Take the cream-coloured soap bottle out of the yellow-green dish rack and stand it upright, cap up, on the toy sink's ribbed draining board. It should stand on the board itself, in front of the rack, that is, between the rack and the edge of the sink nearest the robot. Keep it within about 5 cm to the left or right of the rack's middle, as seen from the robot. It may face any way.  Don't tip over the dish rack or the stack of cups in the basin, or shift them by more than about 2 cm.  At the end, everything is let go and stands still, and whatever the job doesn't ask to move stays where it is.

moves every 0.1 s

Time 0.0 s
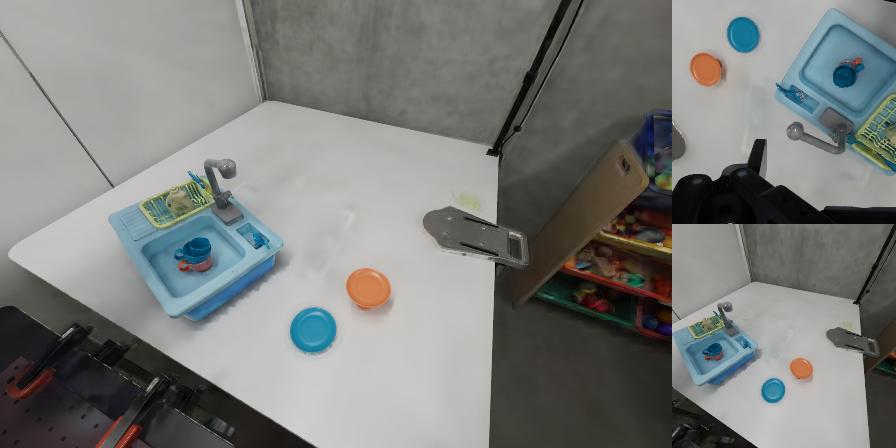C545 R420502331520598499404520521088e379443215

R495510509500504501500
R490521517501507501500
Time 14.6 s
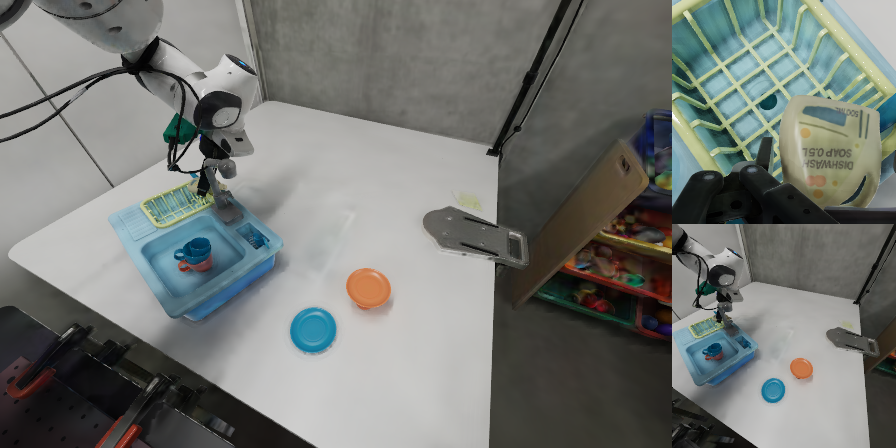C545 R404616398450586495487498599080e426491302

hold
hold
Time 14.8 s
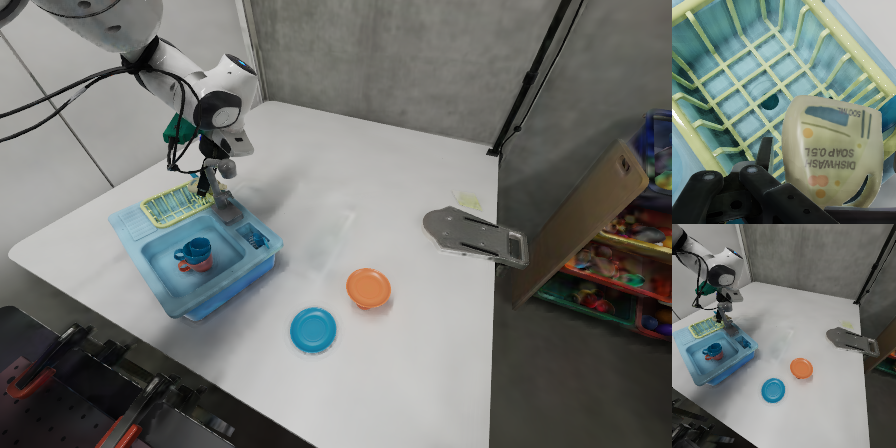C545 R404616397450586495487498599080e426491302

hold
hold
hold
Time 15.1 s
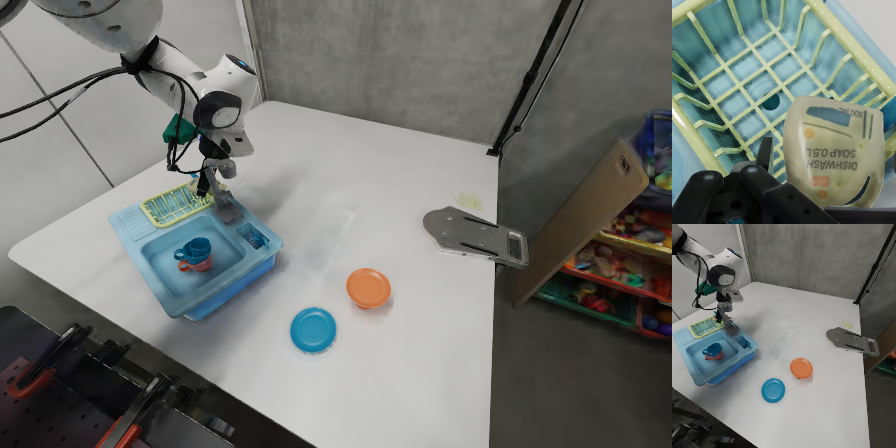C545 R404616397450586495487498599080e426491302

R500500501500501500460
R500500501500501500460
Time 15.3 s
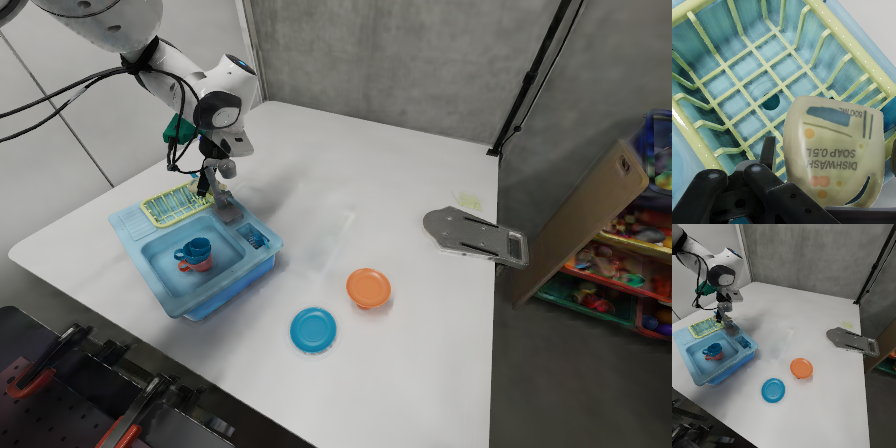C545 R404616397450586495487498599071e426491302

R500500501500501500460
R500500501500500500460
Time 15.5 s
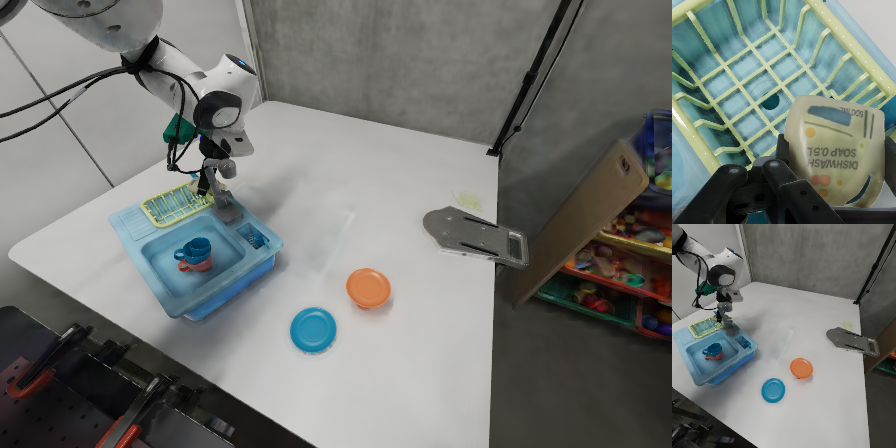C545 R404616397450586495487498599060e426491302

R500500500500500500460
R499500500500500500460
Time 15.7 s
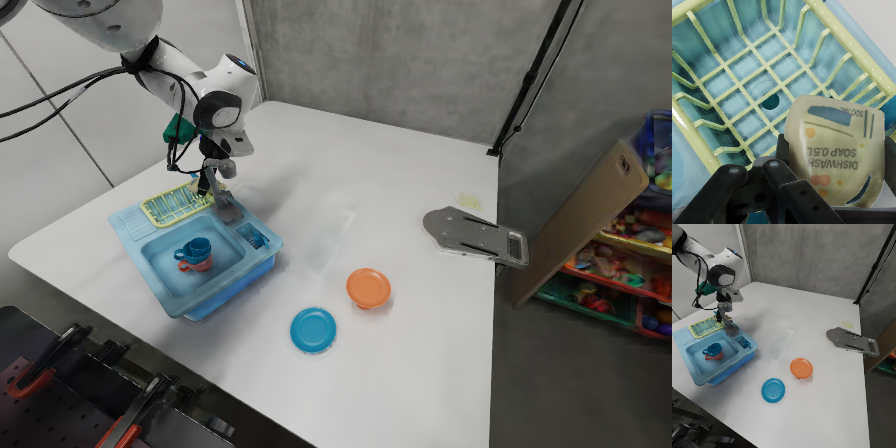C545 R404616397450586495487498599060e426491302

R499500500500500500460
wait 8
R499495501
R498489501
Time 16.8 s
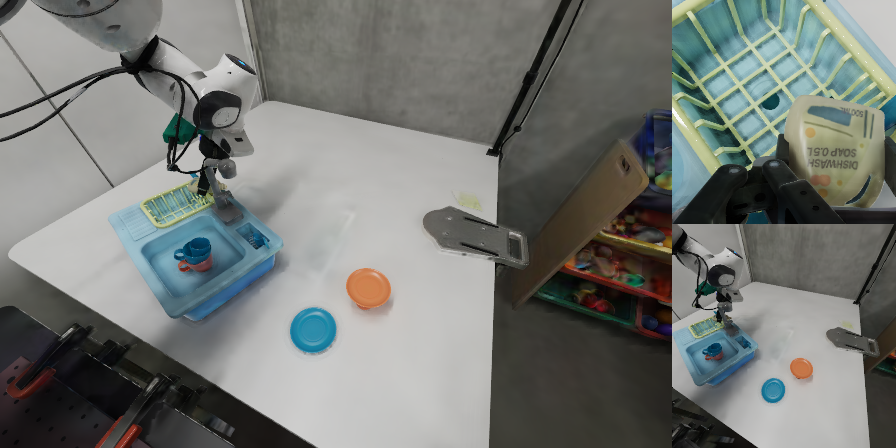C545 R404616397450587495487498599060e426491302

R497480501500499497490
R495473500501499495490
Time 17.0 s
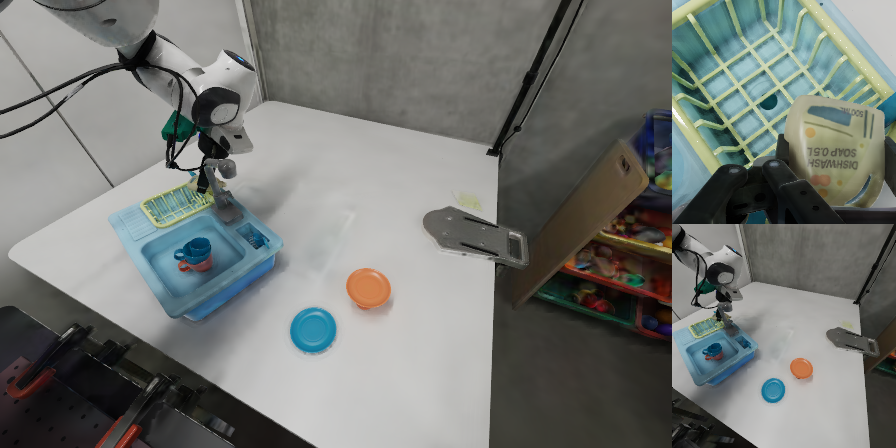C545 R404614398451587496486497599060e425489301

R489470493504495484490
R484471486506492474490
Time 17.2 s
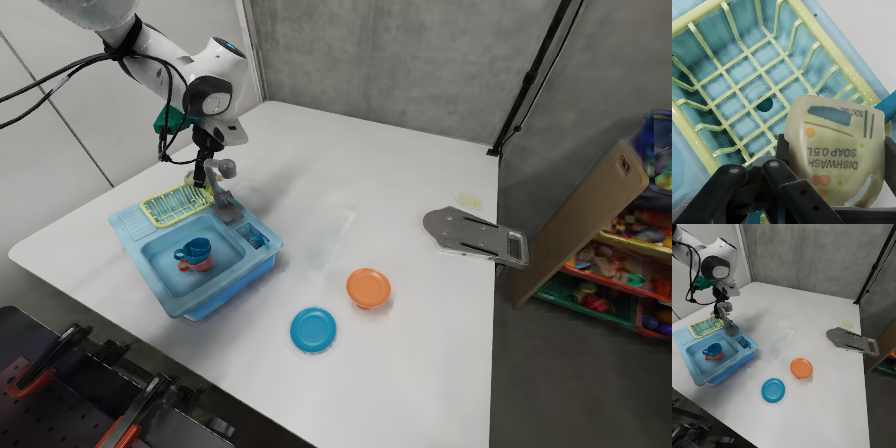C545 R403610398456590498484495599060e422484300

R479476476508490466490
R477479468508489463490
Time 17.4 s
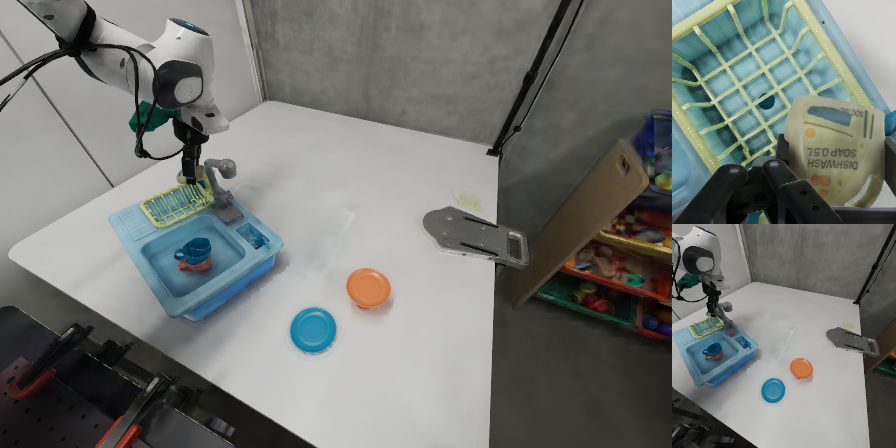C545 R399607397472596500478494597060e415477298

R479483463509489462490
R483485461510489462490
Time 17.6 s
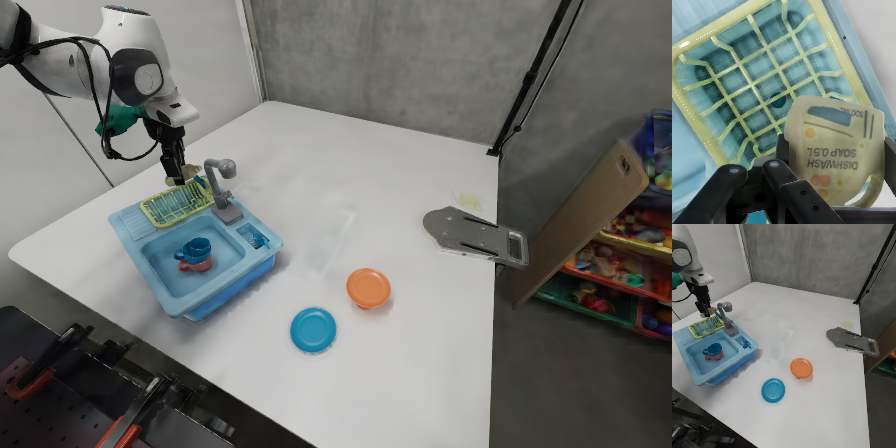C545 R394605392491600503471495595060e405469296

R485488461510489462490
R485490462511489463490
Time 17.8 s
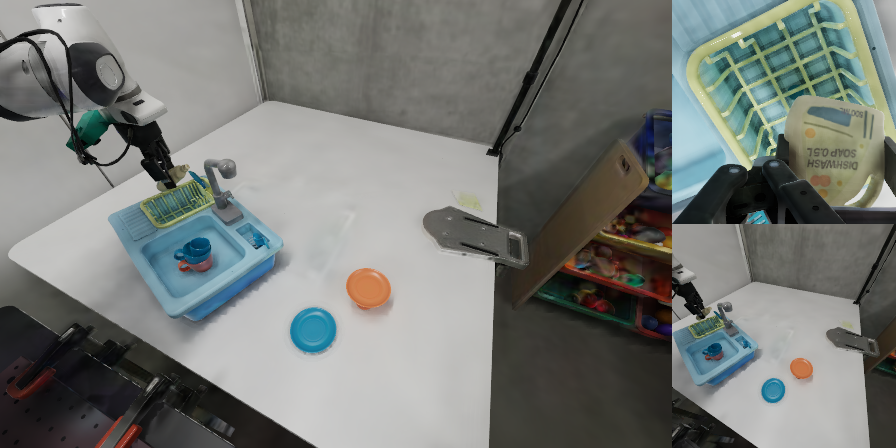C545 R392604387511599508464497593060e394464293

R483493465511489464490
R482495467511488465490
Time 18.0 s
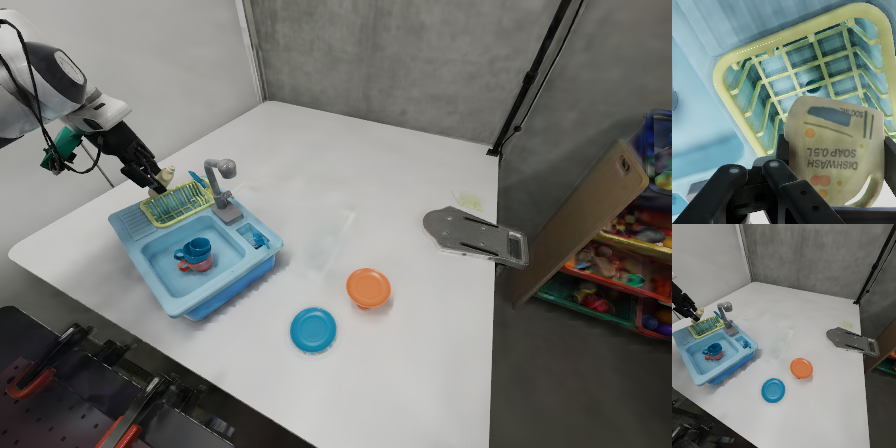C545 R389603381529595514458499591060e385461289

R482498470511488465490
R484499472511488465490
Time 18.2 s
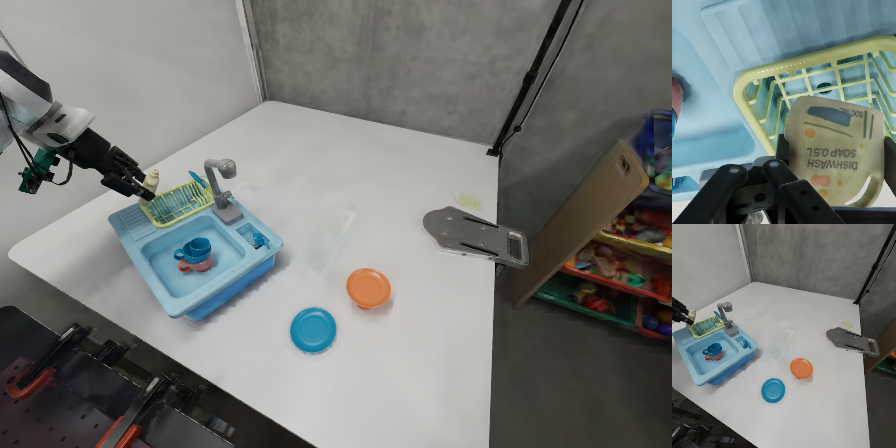C545 R385604375543588521452502588060e376460286

R488501474511489463490
R489503478512489462490
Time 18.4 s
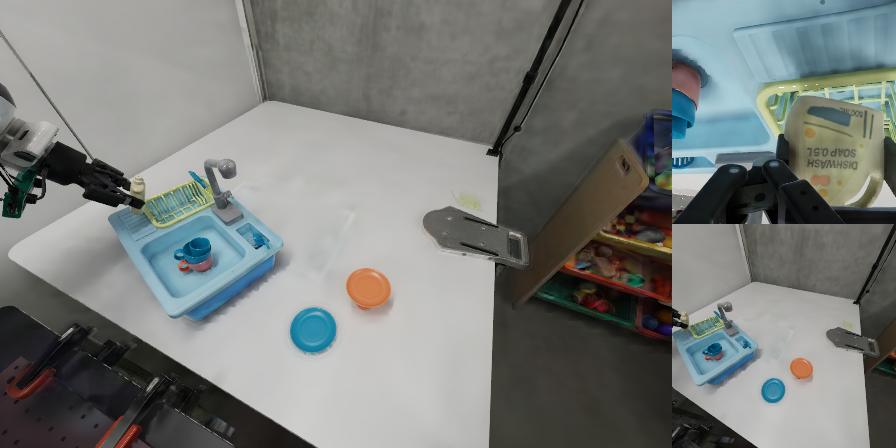C545 R382604369556578528448507585060e368460284

R492508486512489465490
R494513493511489468490
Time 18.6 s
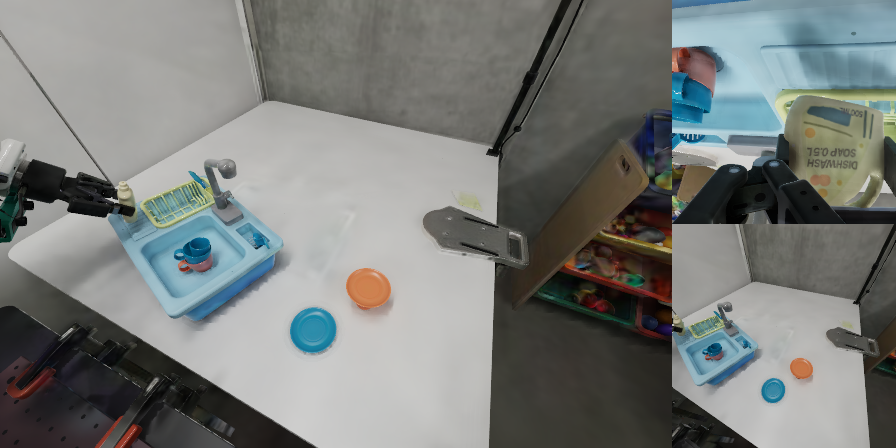C545 R380605364566567534445512583060e361462283

R499514502510491474490
R502513508508492478490
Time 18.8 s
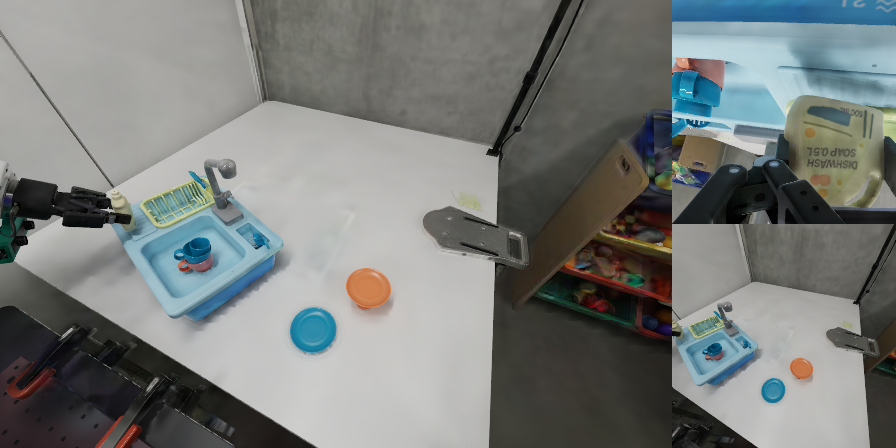C545 R379608360572557539444516581060e355466283

R503508516506494485490
R501503520505496490490
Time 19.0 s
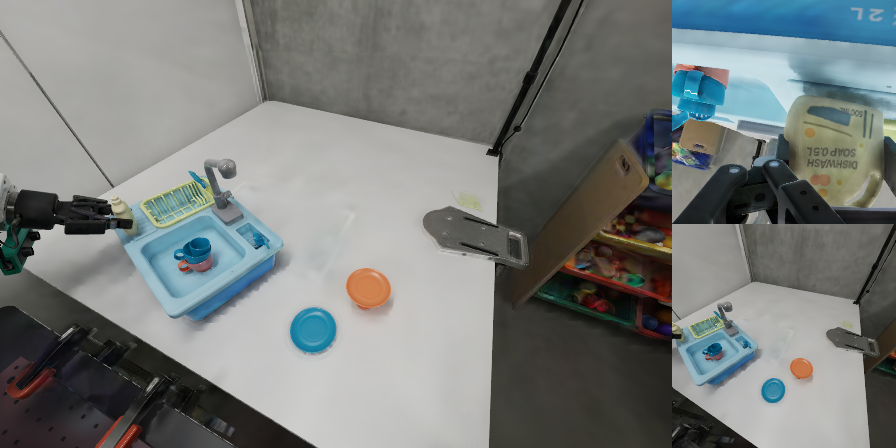C545 R380610359575553541443518580060e352469284

R500499522504497493490
R499497521504497495490
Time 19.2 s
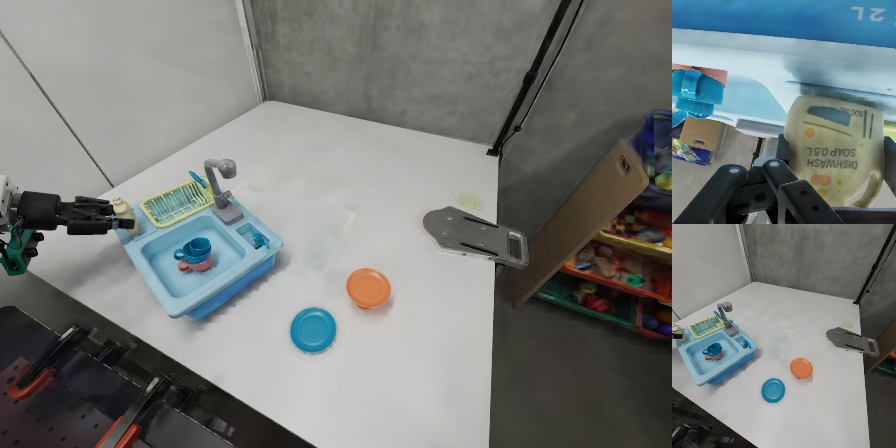C545 R380610360575551541444519580060e351470284

R498497519504497495490
R498497518503497495490
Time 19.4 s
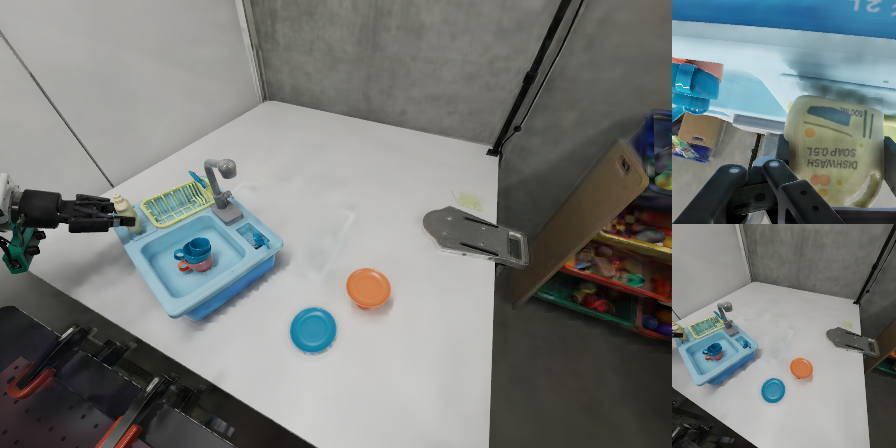C545 R381609362576550542443518580060e351470284

R498499514502498496490
R498501509502498497490
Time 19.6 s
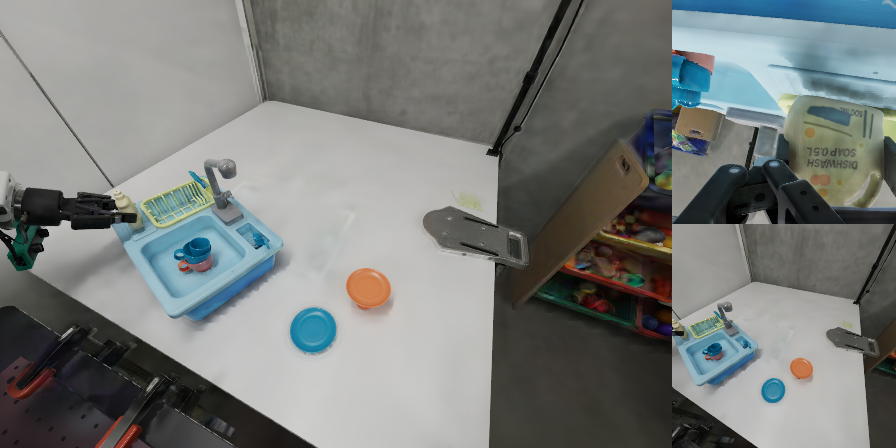C545 R380609364576548544443518580060e350471285

R498502505
R499501501
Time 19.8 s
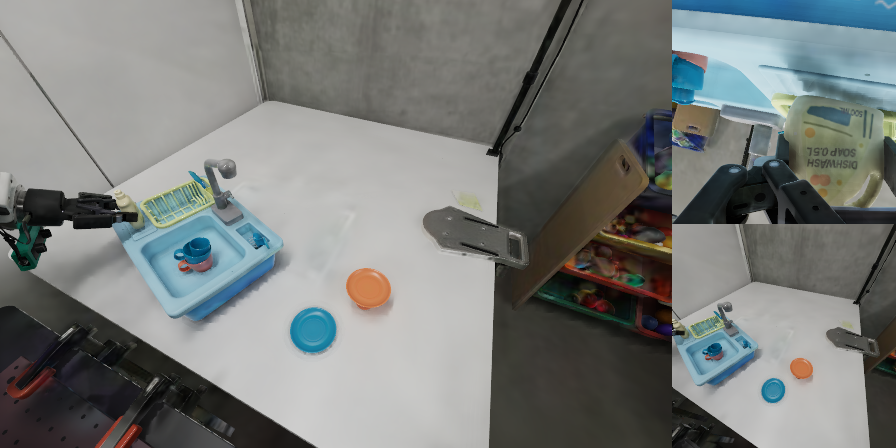C545 R380609365576547545442519579060e349472285

hold
hold
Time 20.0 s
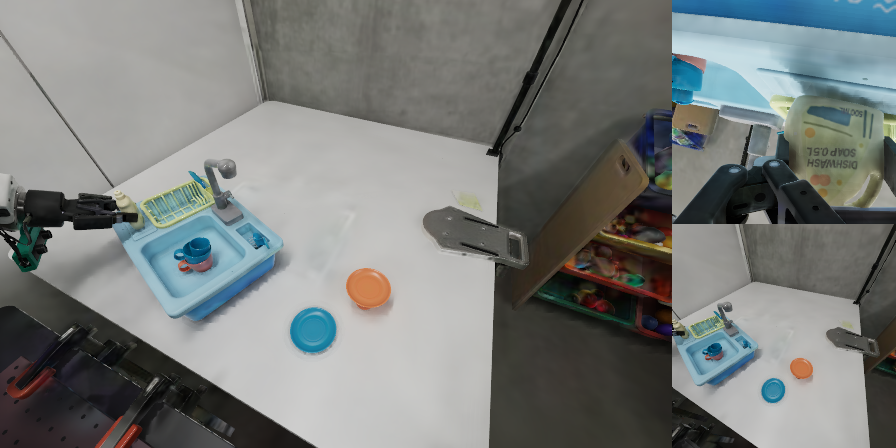C545 R380610365576546545442519579060e349473285

R501498499
R501498499
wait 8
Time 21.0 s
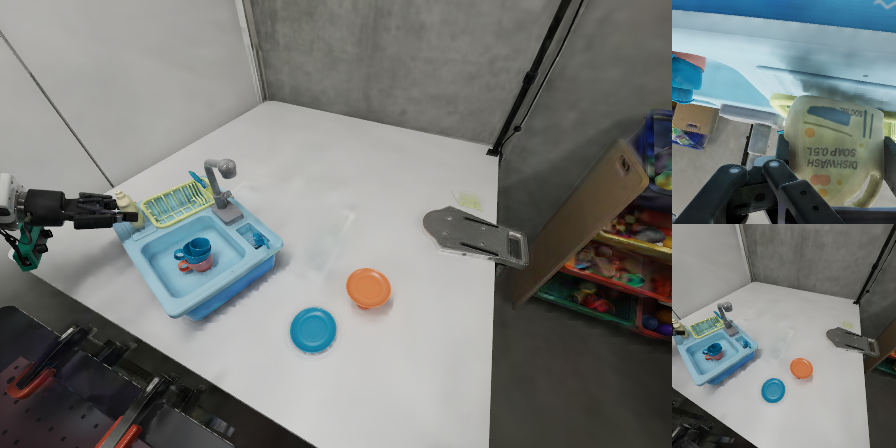C545 R380609365576546545442518579060e349473285

hold
R501500498
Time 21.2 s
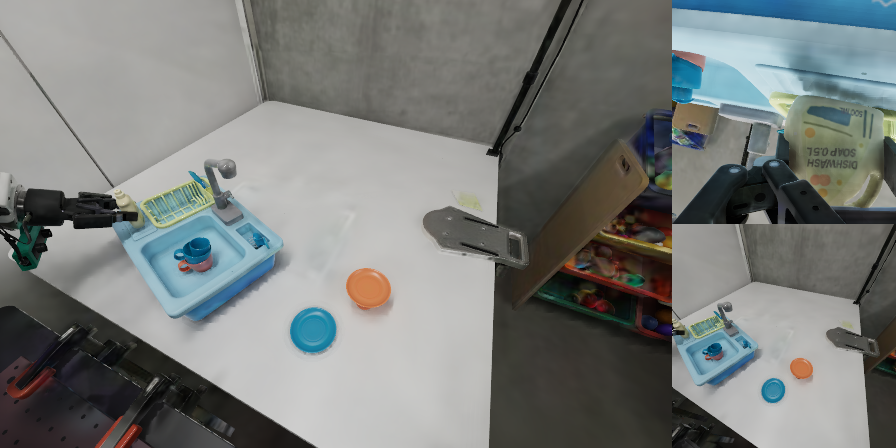C545 R380609365576546545442518579060e349472285

R501500498
R501501498
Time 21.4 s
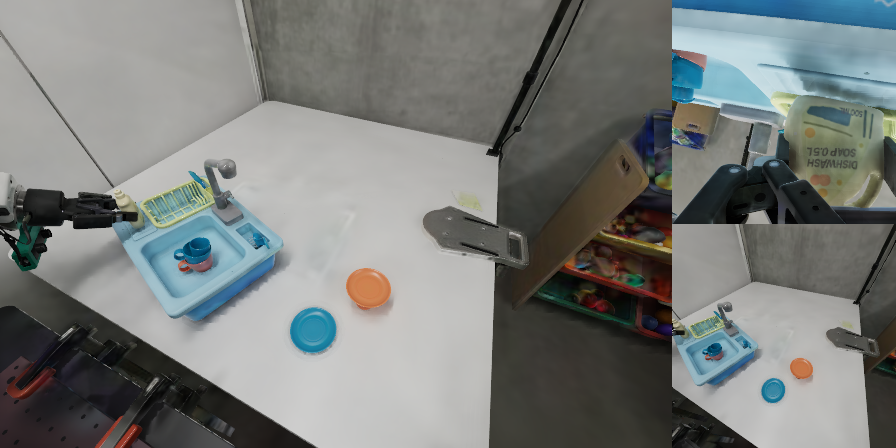C545 R380609365576546545442518579060e349472285

hold
hold
